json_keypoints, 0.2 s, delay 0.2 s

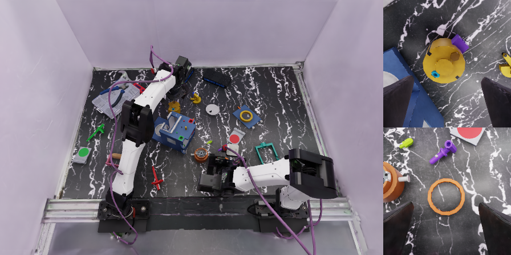R 170 -96 54, 86 -13 -50, -15 -99 0, 85. L 470 120 83, 32 24 -92, 63 -77 2, 86. Camera -178 29 962, 50 1 -87, -1 -100 -1
{"right": {"points": [67.3, -80.1, 113.6, 177.9, -43.4, 53.6, 162.3, -147.7, 53.7]}, "left": {"points": [431.6, 91.1, 192.7, 503.2, 78.7, 83.5, 436.1, 160.3, 81.5]}}

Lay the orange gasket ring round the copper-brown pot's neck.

{"right": {"points": [67.3, -80.2, 113.7, 178.0, -43.0, 53.9, 162.3, -148.0, 53.8]}, "left": {"points": [429.7, 92.1, 189.4, 499.5, 82.3, 78.8, 431.6, 163.4, 79.4]}}
